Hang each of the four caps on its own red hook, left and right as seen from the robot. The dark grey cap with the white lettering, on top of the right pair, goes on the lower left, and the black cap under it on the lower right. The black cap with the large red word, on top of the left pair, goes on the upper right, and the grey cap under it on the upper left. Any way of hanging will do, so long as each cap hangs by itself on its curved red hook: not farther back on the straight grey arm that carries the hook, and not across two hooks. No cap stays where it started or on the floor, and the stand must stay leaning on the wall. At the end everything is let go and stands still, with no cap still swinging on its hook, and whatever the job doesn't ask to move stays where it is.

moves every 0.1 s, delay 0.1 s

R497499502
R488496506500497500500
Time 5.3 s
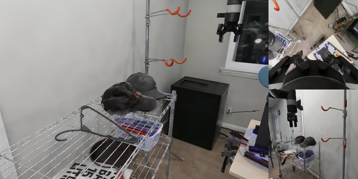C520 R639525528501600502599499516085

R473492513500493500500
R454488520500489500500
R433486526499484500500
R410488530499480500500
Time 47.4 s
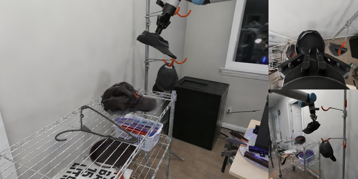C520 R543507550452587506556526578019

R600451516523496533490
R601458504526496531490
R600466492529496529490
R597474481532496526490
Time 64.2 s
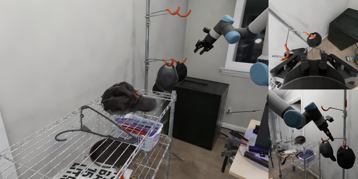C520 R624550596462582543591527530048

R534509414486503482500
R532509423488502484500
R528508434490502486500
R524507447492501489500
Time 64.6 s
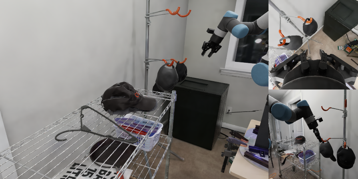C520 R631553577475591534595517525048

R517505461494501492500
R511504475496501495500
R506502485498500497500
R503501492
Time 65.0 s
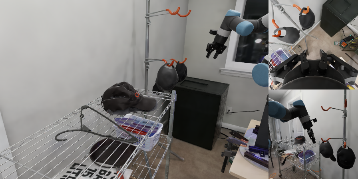C520 R635554568481594530596512524048

R502501495
R501500497
R500500498
R500500498
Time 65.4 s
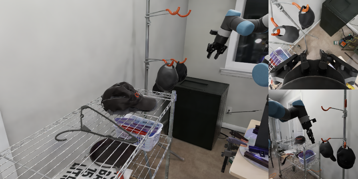C520 R635554567482594529596512524048

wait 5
R497499501
R490496504499497500500
R478491507499493499500
R462486510498488498500
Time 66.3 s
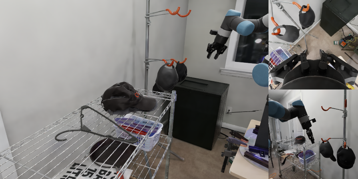C520 R634554567481594529596511525048

R445480512498483497500
R426476513497478496500
R407473510497473494500
R389473505497469493500
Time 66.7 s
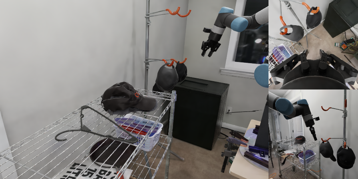C520 R620549570480595524592510539048

R372474496497465492500
R397481494498472494500
R387484483498470494500
R376487469498467493500
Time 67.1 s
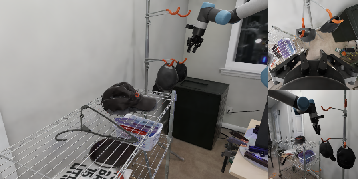C520 R593543570480597516579506561048

R400491472498474494500
R385493457498470493500
R374498440498466493500
R398499448499473494500
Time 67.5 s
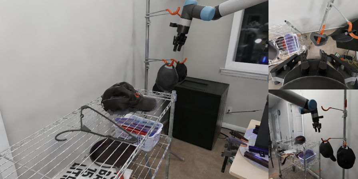C520 R566541562483598509562503579048

R386503429499469493500
R381508411499466493500
R405508425500473494500
R400513405500469494500
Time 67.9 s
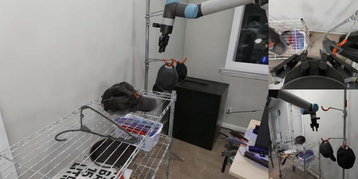C520 R538541546486599504539502592048

R428511428500478495500
R423515408500474494500
R421520390500471494500
R437517408500476495500
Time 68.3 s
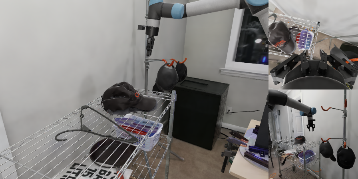C520 R518544526490600501518500598048

R437521393500474495500
R443524384500473494500
R456520407500479495500
R461522401501478495500
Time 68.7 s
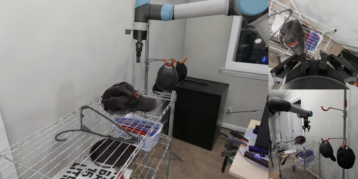C520 R503549500495600500496500600048

R467523402501479496500
R472523404501480496500
R478521413501482496500
R484517433501487497500
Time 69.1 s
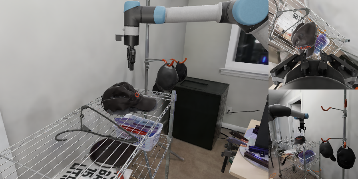C520 R495554478498600500480500598048

R490512456500491498500
R494508475500495499500
R497505487
R498503494
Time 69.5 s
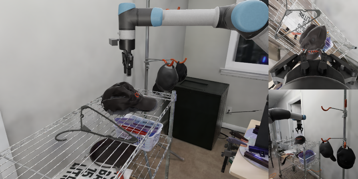C520 R492556467500600500473500596048

R499503497
R499502499
R499502500
hold
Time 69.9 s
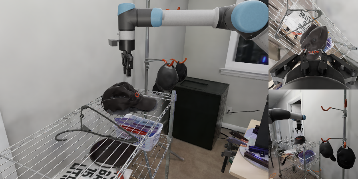C520 R492557467500600500472500596048

hold
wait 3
R495502500500500500492
R489505499500500500492
R485508498500500500492
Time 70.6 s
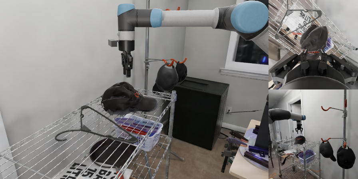C520 R491557467500600500472500596048

R482510497
R481512496
R480512496
R481512496
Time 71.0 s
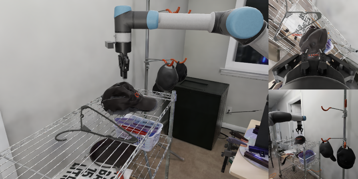C520 R487560466500600500472500596041

R482511496
R487509497
R491510497
R496511498
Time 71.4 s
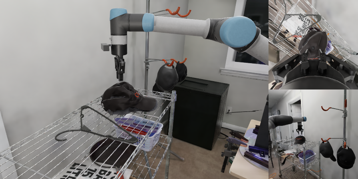C520 R483562466500600500472500596041

R498513498
R500513499
R500513499
R501513499
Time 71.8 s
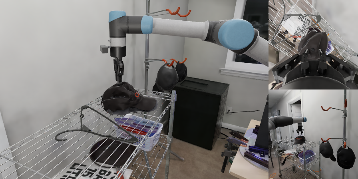C520 R482565466500600500472500596041

R501511499
R501510499
R501509499
R501508499
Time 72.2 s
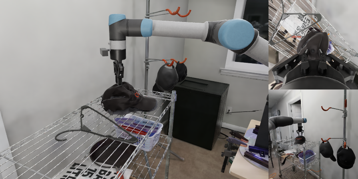C520 R482568466500600500472500596041

R501507499
R501506499
R501505499
R502504499
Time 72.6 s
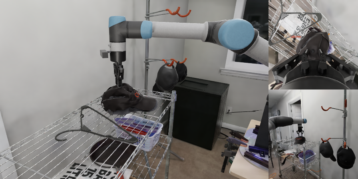C520 R482570466500600500472500596041

R502504499
R502504499
R501503499
R501502499
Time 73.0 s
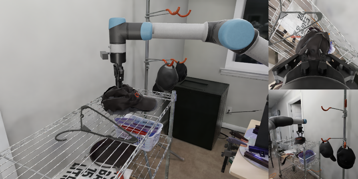C520 R482571466500600500472500596041

R501502499
R501502499
R502502499
R502503499
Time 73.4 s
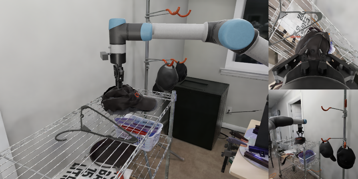C520 R482572466500600500472500596041

R502503499
R501503499
R501501499500500500460
R501500499500500500460
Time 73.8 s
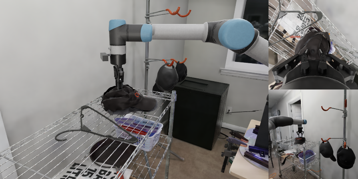C520 R482573466500600500472500596041

R502500499500500500460
R502500499
R502499499500500500472
R501499499500500500481
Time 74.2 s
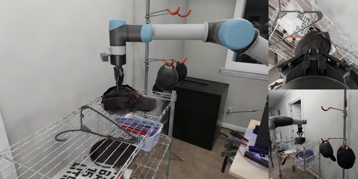C520 R482573466500600500472500596019

R501499499500500500481
R500499500500500500481
hold
hold
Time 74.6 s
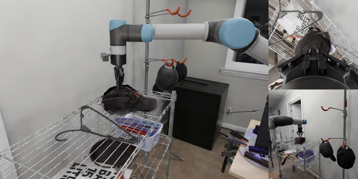C520 R482573465500600500472500596019

hold
hold
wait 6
R503477501500500501490
R513424502500500505490
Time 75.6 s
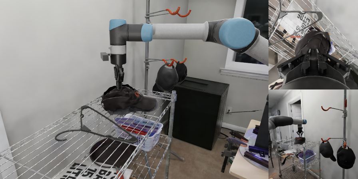C520 R482572465500600500472500596019

R526373502499500509490
R524382502499500509490
R528385502499500509490
R521420502500500507490
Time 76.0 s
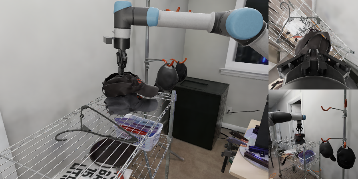C520 R487548465494600499472499596019

R515448502500500504490
R509469502
R505483502
R503490503
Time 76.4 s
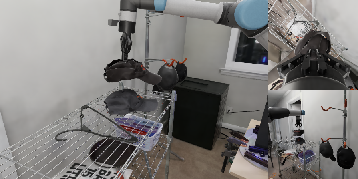C520 R490536465491600499472498596019

R502493503
R501494502
R501496502
hold
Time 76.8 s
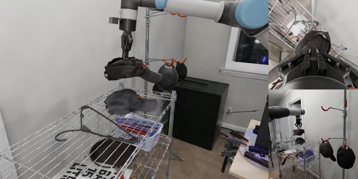C520 R490535466490600500472498596019

hold
hold
R499502499
R499502499
R499502499
R499502499
R499502499
R499502499
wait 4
